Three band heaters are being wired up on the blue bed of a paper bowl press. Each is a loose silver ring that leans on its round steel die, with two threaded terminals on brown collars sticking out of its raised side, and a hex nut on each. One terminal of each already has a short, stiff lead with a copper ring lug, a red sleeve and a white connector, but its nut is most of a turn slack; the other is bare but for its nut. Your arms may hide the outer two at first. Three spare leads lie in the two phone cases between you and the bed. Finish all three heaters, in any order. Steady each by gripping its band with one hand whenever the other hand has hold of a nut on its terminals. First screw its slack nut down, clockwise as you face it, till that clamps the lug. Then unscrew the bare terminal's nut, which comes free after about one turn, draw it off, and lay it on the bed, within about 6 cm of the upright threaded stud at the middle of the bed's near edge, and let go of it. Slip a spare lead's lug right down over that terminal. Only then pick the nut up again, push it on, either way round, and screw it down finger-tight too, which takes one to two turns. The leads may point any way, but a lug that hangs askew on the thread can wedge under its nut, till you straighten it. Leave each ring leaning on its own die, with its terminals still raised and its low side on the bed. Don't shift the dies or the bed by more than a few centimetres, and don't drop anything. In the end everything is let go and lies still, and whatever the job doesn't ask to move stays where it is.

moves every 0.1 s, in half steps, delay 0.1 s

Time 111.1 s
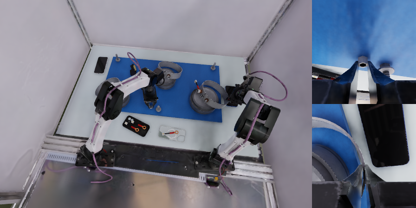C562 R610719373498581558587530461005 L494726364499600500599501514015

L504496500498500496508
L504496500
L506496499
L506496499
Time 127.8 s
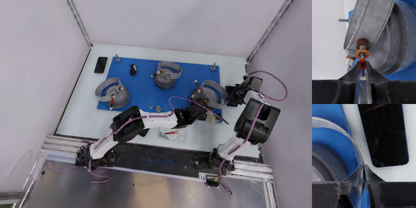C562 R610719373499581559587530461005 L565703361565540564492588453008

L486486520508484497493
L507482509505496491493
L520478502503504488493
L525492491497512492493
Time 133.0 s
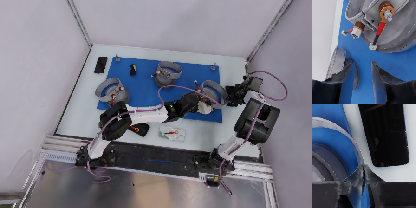C562 R610719373498581559587530461005 L548698366559548565519570432028

L390506489438478489500
L417508482451484494500
L415510480453484494500
L413510478451482494500
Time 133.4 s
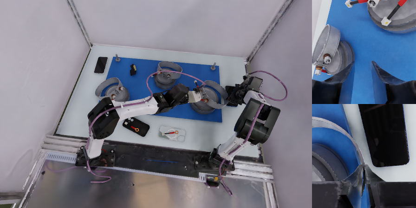C562 R610719373498581559587530461005 L536697369555557561531554422028

L427510477457488495500
L417504484455482495500
L413504482453480494500
L405510477447474494500
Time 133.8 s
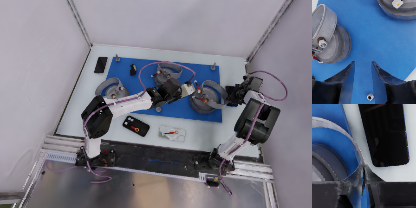C562 R610719373498581559587530461005 L524699371550567556542537418028

L397510478445470493500
L400514476445468495500
L408518469445468495500
L415522464445466495500
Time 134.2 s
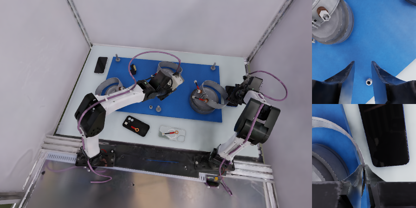C562 R610719373498581559587530461005 L511701374542576550558520421028

L423520461445466495500
L431516462447462496500
L439514463447462496500
L449514464449460496500
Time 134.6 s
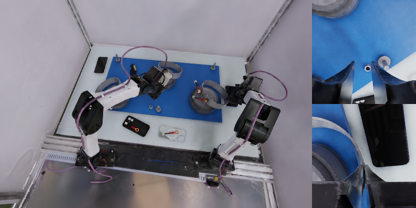C562 R610719373498581559587530461005 L502704373535583543571506430028

L455526463449458498500
L459542459448458502500
L462550454446456506500
L468548453446454506500
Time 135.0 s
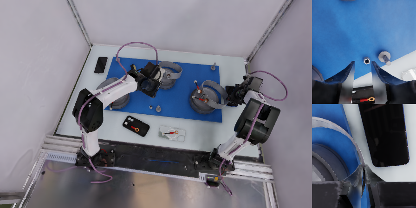C562 R610719373498581559587530461005 L497707373528589535584495445028

L472542455450452506500
L476538454453450508500
L478538452453450510500
L484534452455450511500
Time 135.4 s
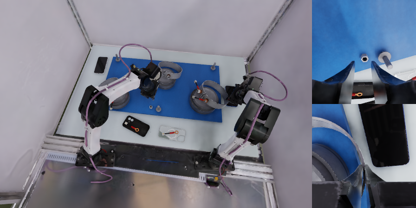C562 R610719373498581559587530461005 L496713371520595525593490466028

L484532452457454513500
L484524452463460512500
L484518454465464512500
L485516456467464512500
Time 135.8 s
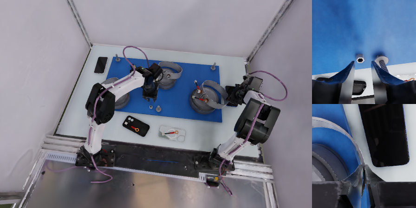C562 R610719373498581559587530461005 L496717370513598517598490485028

L485514458467464514500
L481518460466458516500
L477518460464452520500
L475512461468462518500
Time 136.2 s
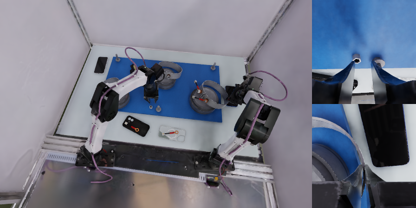C562 R610719373498581559587530461005 L498720369508599510600492503028

L473504461474472515500
L469498461479484513500
L472494465483488510500
L474494469485492508500
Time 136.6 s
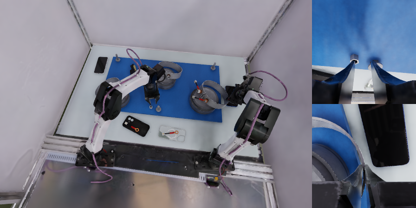C562 R610719373498581559587530461005 L498721369504600507599495512028

L474494469485494508500
L476494471487496508500
L481494474489498507500
L487494479491500505500
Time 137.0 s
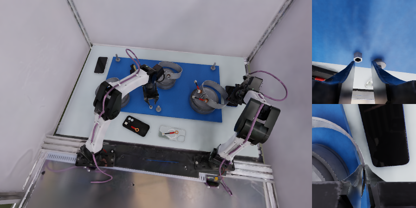C562 R610719373498581559587530461005 L496721367501600503599498515028

L492496485494500503500
L499496492
L502496498
L504496500
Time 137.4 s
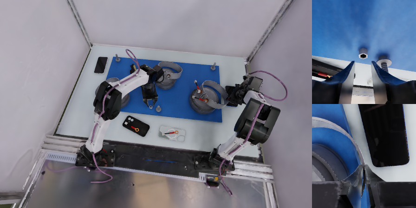C562 R610719373498581559587530461005 L494721365499600500599501515028

L502496500
L502496500
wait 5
L502498502
L502498502
hold
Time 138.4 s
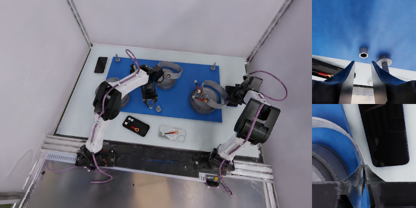C562 R610719373498581559587530461005 L494721365499600500599501515028

L502510500
L504518498
L503522496
L506522497
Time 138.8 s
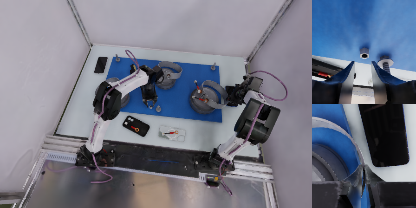C562 R610719373498581559587530461005 L493722364499600500599501515028

L506522497
L508520499
L508522499500502498500
L508516501
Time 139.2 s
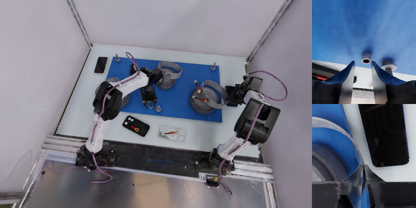C562 R610719373498581559587530461005 L493725364499600499599501516028

L508512499
L506510497
L504510498
L504508498
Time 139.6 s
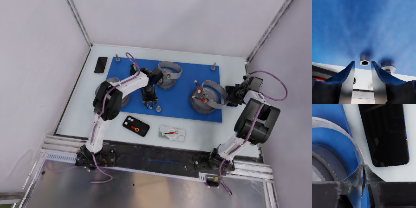C562 R610719373498581559587530461005 L494725364500600500599500515028

L504508498
L504508498
L502508498
L502508498
L500508500
L498508500
L498508500
L498506500
L498506498
L498506498
L498506498
L498506498
L498506500
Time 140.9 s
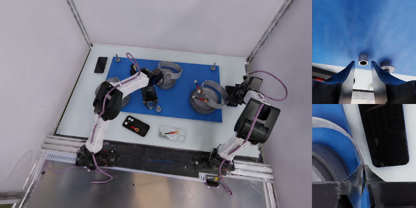C562 R610719373498581559587530461005 L494726364500600500599500515028

L500504500
hold
hold
hold
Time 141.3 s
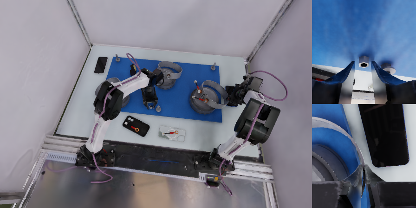C562 R610719373498581559587530461005 L494727363500600499599501515028

hold
L500498500502500500472
L500498502502500500472
L500498500502500500482
L500498500500500500486
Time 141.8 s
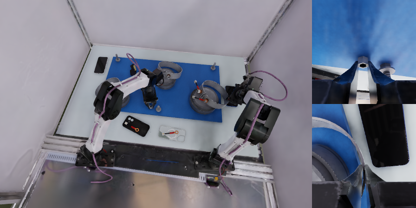C562 R610719373498581559587530461005 L494727364500600499599500515015

L500494500500500500486
L498492500500500500486
L500472500
L500454502
L500438514513498488490
L499428526522498479490
L504422530529488470490
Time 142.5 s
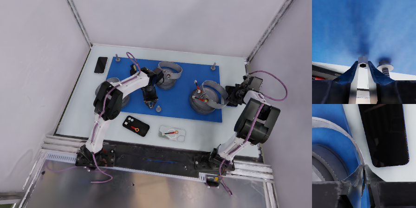C562 R610719373498581559587530461005 L494723363502600502599498515015

L513414539534476464490
L532414545533466460490
L547418543531460458490
L565424535529458454490
